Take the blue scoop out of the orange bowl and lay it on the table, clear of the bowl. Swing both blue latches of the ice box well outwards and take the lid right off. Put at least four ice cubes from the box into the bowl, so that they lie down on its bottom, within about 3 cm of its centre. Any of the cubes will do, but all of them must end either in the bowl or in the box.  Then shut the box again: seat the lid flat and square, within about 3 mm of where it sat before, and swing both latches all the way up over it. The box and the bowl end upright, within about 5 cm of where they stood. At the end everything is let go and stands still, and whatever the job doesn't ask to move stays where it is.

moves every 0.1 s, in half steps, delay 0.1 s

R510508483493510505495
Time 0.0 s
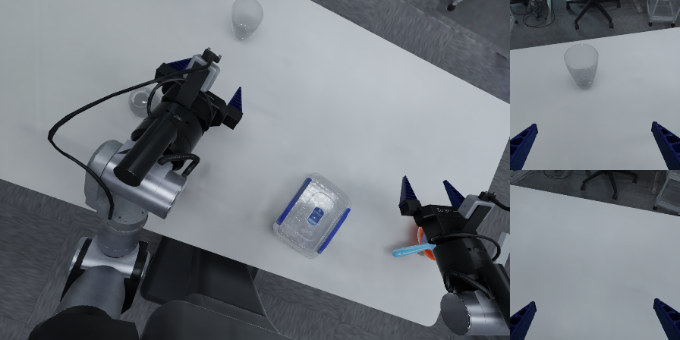C599 R626654241510558581599498490104e609625123 L506651296543555572585500448103e453650202

R520516464489520509495
R535526438481534517489
R542534420476544521491
R549534415474548521486
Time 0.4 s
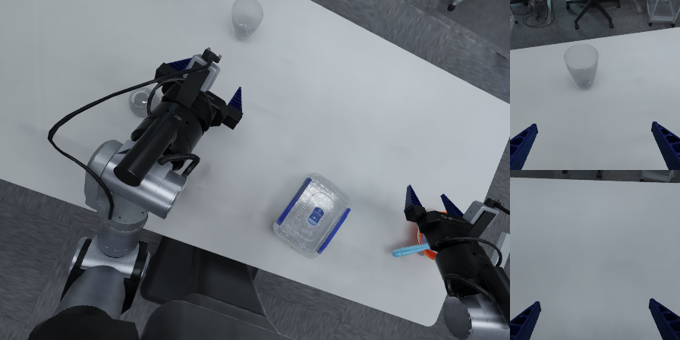C599 R632660229520570569594507466092e609625122 L506651296543555572585500448103e453650202

R547536414472548522491
R551536414472548522486
R549534415472548522491
R549534415472548522486
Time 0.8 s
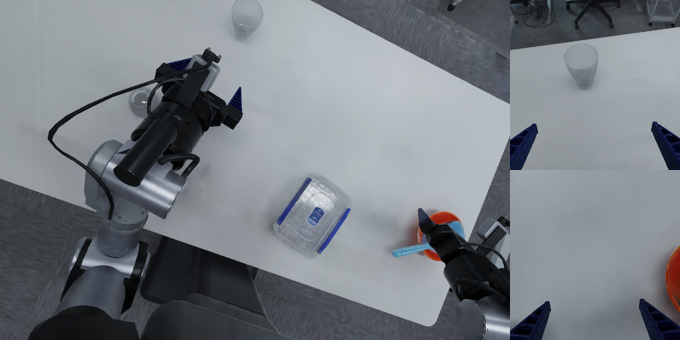C599 R642668211526586544574511434074e611623123 L506651296543555572585500448103e453650202

R549534415472548522491
R547538415474546521486
R544540419474546521491e528464506
R539548427477540518488e528464504
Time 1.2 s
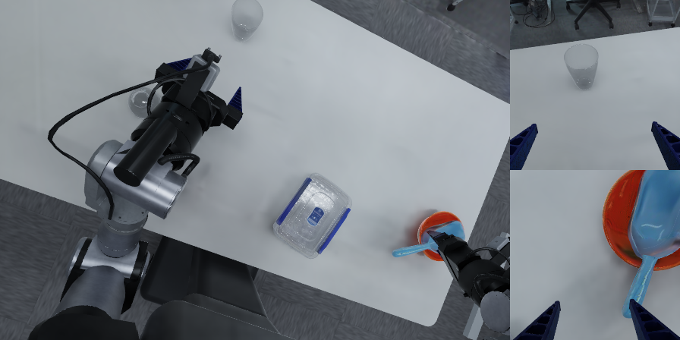C599 R650676194522596519546507411058e614620125 L506651296543555572585500448103e453650202

R538556435478534515493
R520556459488522512500
R511548480493512505500
R501530493e504494498
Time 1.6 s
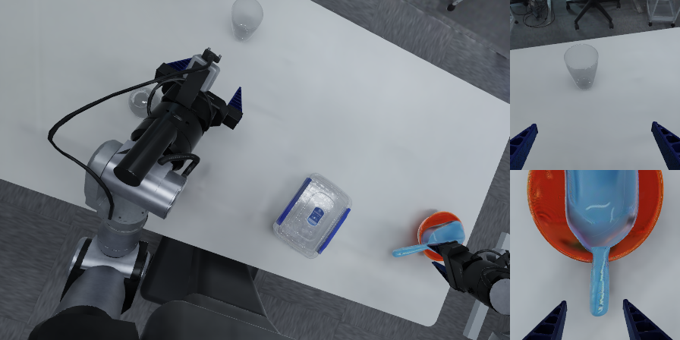C599 R656685185517598506531500405051e617617127 L506651296543555572585500448103e453650202

R499510498e507488495
R503500497
hold
hold
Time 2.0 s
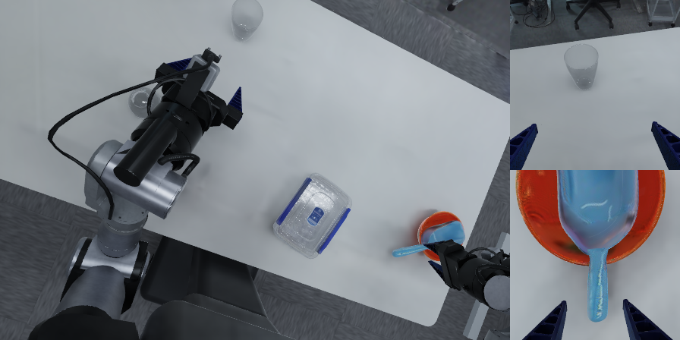C599 R656687185517598505530500405051e617617127 L506651296543555572585500448103e453650202

hold
R501518497
R503536497
R500552494
R500558496
R499552498
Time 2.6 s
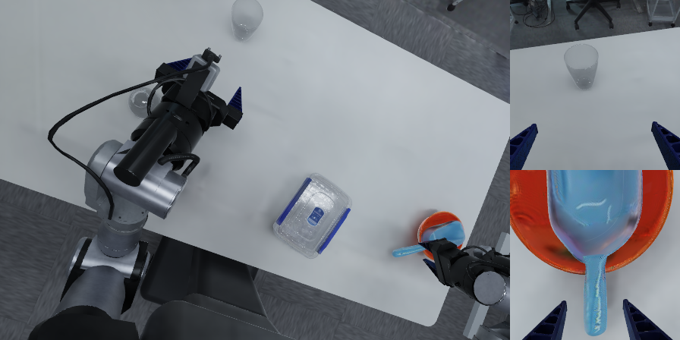C599 R656695184517598505530500405051e616619127 L506651296543555572585500448103e453650202

R498544501
R499524503501500502460
R498510501501500502460
R501500502500500500463
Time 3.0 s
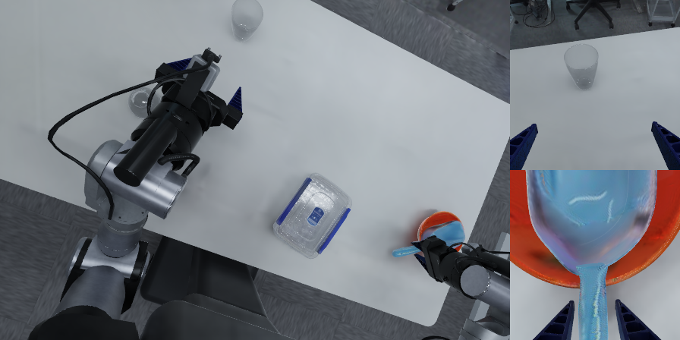C599 R656702184516599505530500404031e614622128 L506651296543555572585500448103e453650202

R499500503500500500478
R499500503500500500478
R501500502500500500478
hold
hold
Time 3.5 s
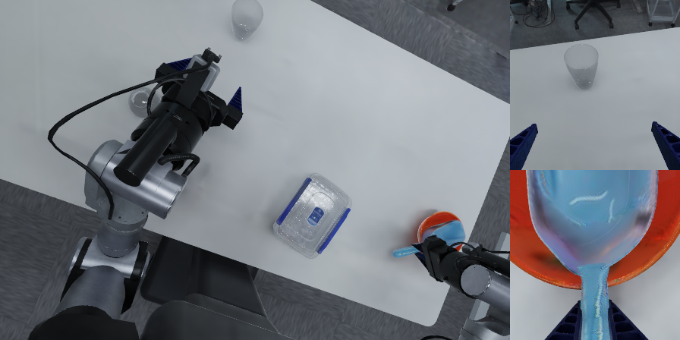C599 R656702184516599505529500404023e614622128 L506651296543555572585500448103e453650202

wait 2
R500478500
R500458500
R499434503501496497490
R494424502502492499490
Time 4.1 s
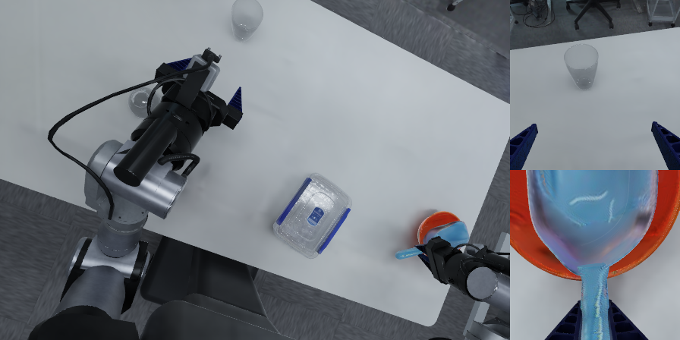C599 R656697184516599505530500405023e615620128 L506651296543555572585500448103e453650202

R484434509502478499490
R476450514501468497490
R462464518500460500490
R460468519500456500490e516464487
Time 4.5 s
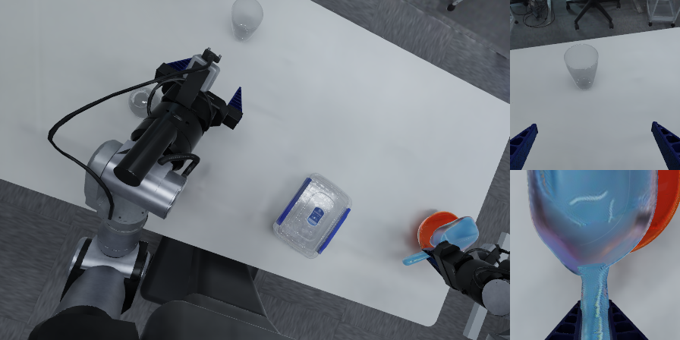C599 R651685186515599508546500411023e617615125 L506651296543555572585500448103e453650202

R459476517500454500490e516462487
R459482515499454498490
R456498518499456498490
R456512520500456500490
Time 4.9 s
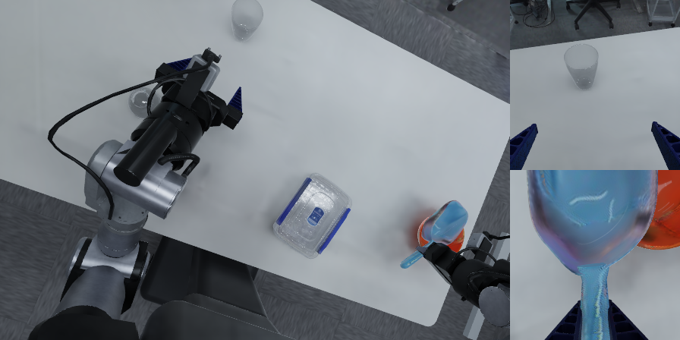C599 R643681190512598513572500431023e619610123 L506651296543555572585500448103e453650202

R463548515500460500490
R469576515500466500490
R476592505499482503490
R490590502501494502490
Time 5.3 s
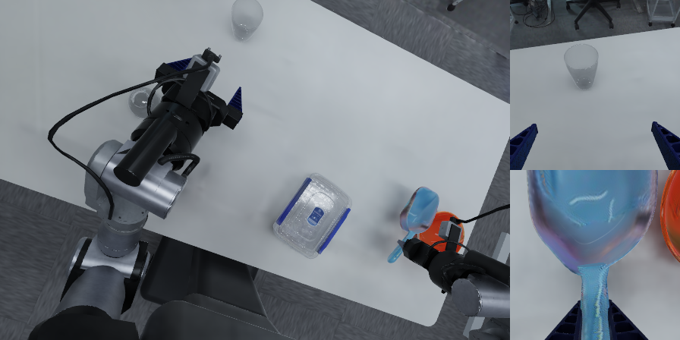C599 R636692193509598515588500452023e618614124 L506651296543555572585500448103e453650202

R497574499
R497558499
R500542500
R497536499
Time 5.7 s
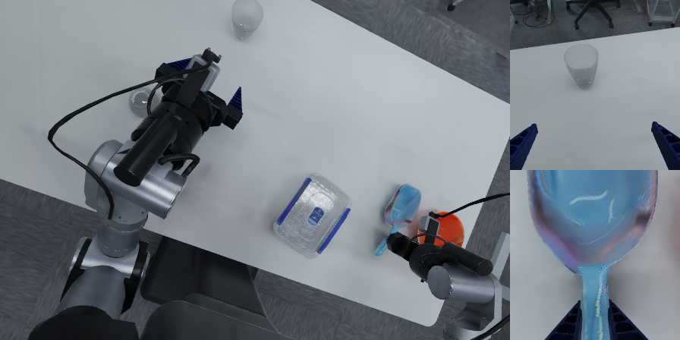C599 R635706193508598516589500454023e615620125 L506651296543555572585500448103e453650202

R500520500500500500518
R500506500500500500518
R501500502500500500515
R501500502
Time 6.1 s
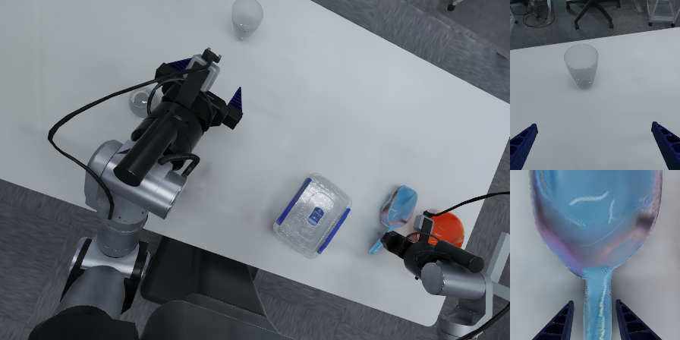C599 R635709193508598516589500454040e614621126 L506651296543555572585500448103e453650202

hold
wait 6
R500478500
R500458500
R495428504
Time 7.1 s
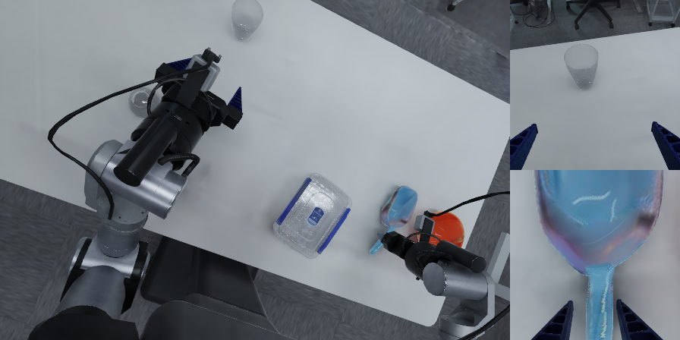C599 R635707193507599515589501454040e614620126 L506651296543555572585500448103e453650202

R484412504501502497500
R458422513503504497493
R429442516501506497493
R401466522502506499488
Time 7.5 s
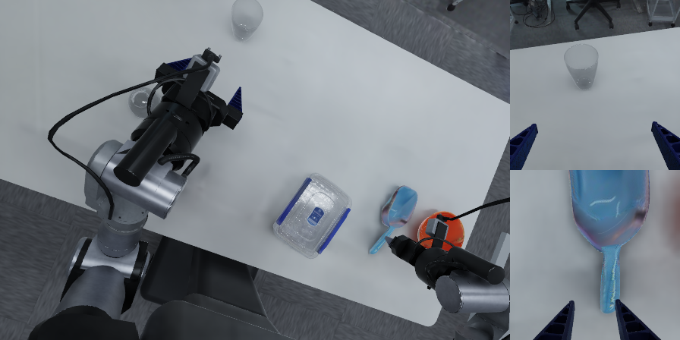C599 R627691194509599515586500449034e616617125 L506651296543555572585500448103e453650202

R382482529504506498491
R373488529504508498486
R373488529504508498491
R383492527504506500488e496526558
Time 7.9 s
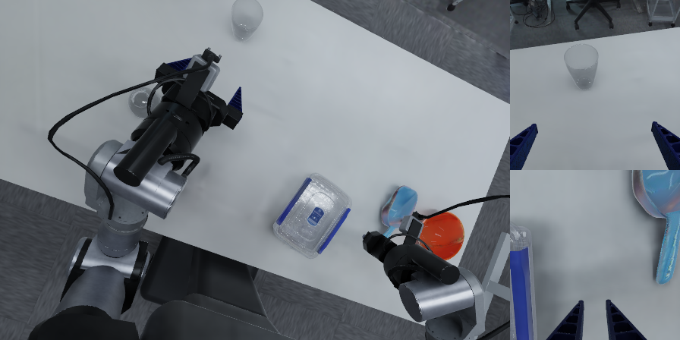C599 R606688199512598515582499443019e614623130 L506651296543555572585500448103e453650202

R391496525504504500493e500518563
R436508513
R464518506502500499500
R492512501e508492508
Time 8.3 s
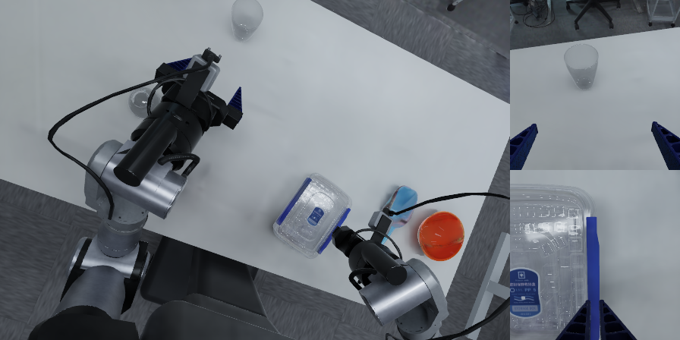C599 R588689203513598517580500441010e612628139 L506651296543555572585500448103e453650202

R496504500e513486505
R504500500
hold
hold
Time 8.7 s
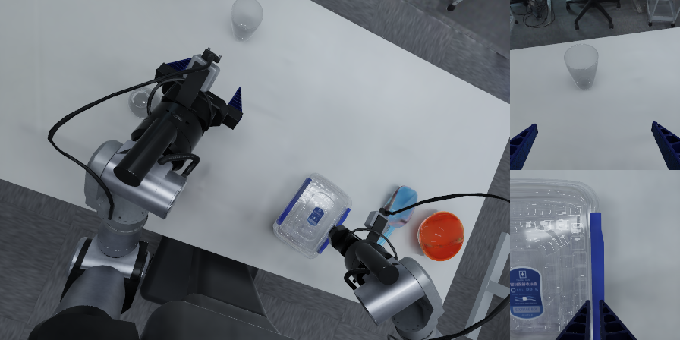C599 R587690202512598517580500441010e613627140 L506651296543555572585500448103e453650202

hold
R505510496
R504522490
R506522484
R508514488e521474493
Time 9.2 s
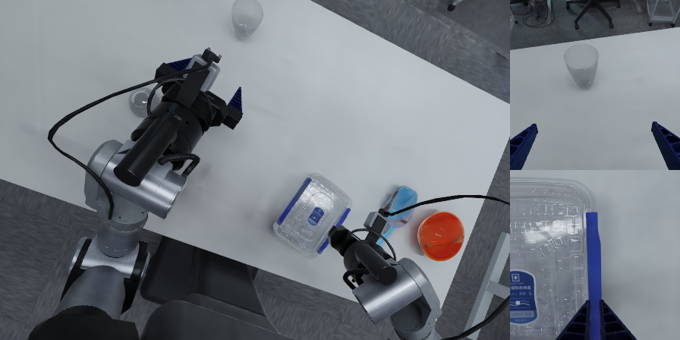C599 R588693201513598517580500440010e614626138 L506651296543555572585500448103e453650202

R511506491e527468497
R513504490
R512506488
R512508486
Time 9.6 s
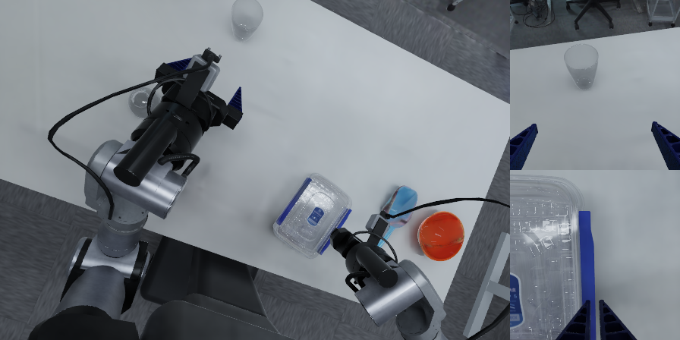C599 R590693200513598517580500440010e617622137 L506651296543555572585500448103e453650202

R512514486
R512518486e510482487
R506522489e507488491
R505524491
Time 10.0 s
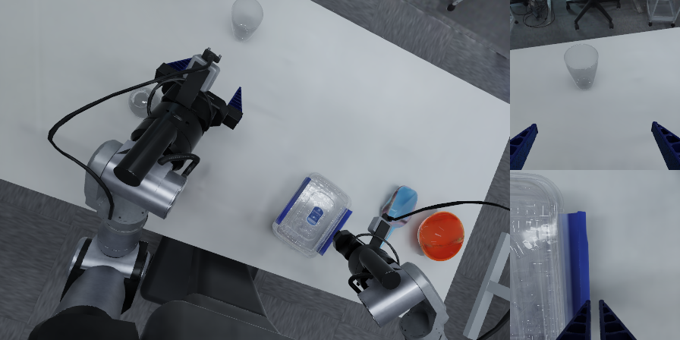C599 R593696198513598517580500440010e618620134 L506651296543555572585500448103e453650202

R502528495
R498530496
R493520499
R494506500
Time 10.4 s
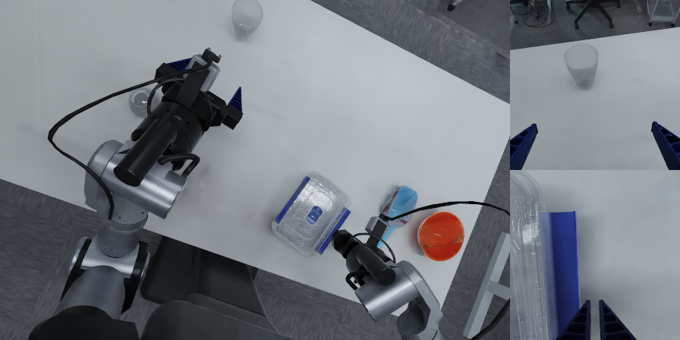C599 R594701197513598517580499440010e617620133 L506651296543555572585500448103e453650202

R496500502
hold
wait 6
R501476497
R505454496
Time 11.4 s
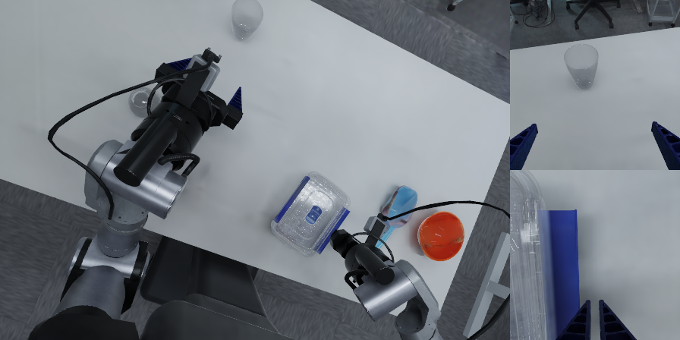C599 R593700197512598517580501440010e617619133 L506651296543555572585500448103e453650202

R505436502
R495430509
R452454541505500496500
R414482570508500494500
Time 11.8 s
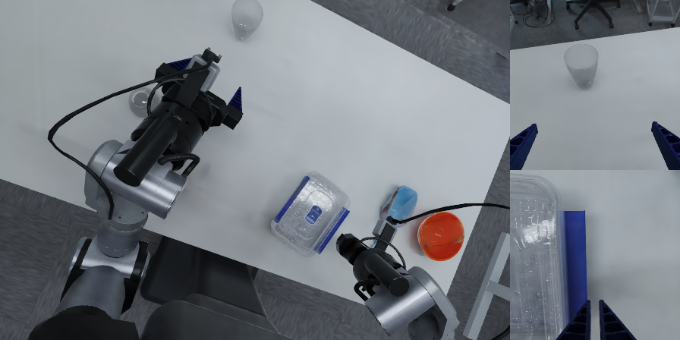C599 R591690198513598517580500440010e618618138 L506651296543555572585500448103e453650202

R385496582509498496500
R393496581506498493500e445546640
R398500577504498494500e450516640
R410502574506498493500
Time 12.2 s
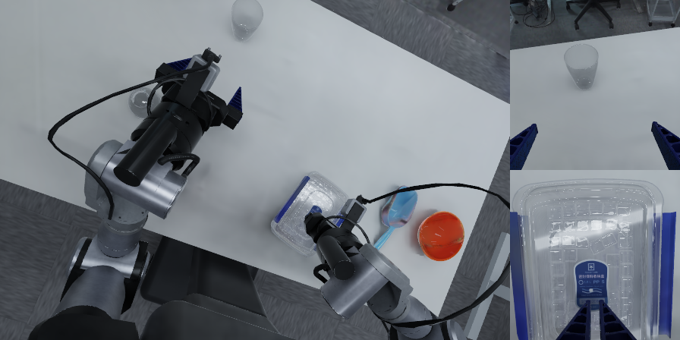C599 R567688216516596523580501440010e607631163 L506651296543555572585500448103e453650202

R438514549504498494500
R467522529e485486552
R489518511e503484527
R504504505
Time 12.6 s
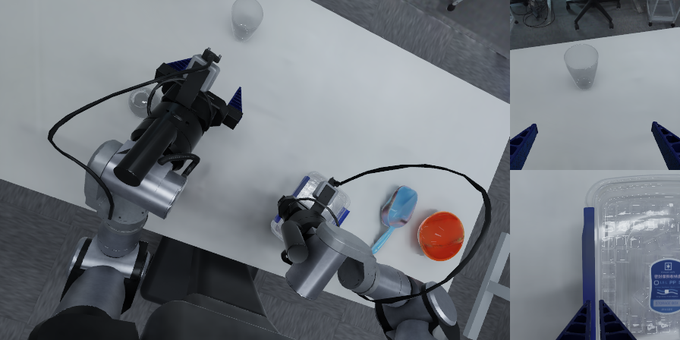C599 R557691224517595525580501441010e601630177 L506651296543555572585500448103e453650202

R508502499
R506502500
R506500500
R506500500
R506500500
hold
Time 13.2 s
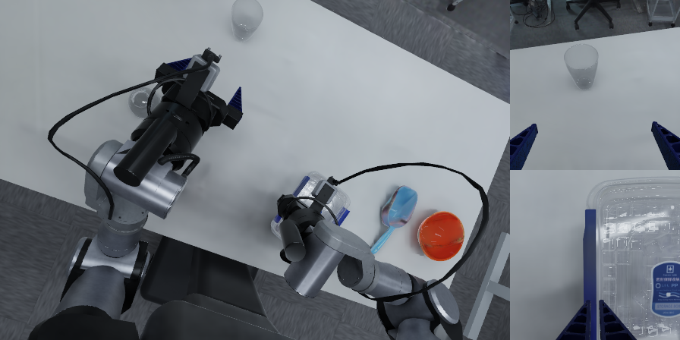C599 R557691224518595524580500440010e601630178 L506651296543555572585500448103e453650202

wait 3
R496508506502502499500
R489514511
R482514509e497486525
R486510508e504476531
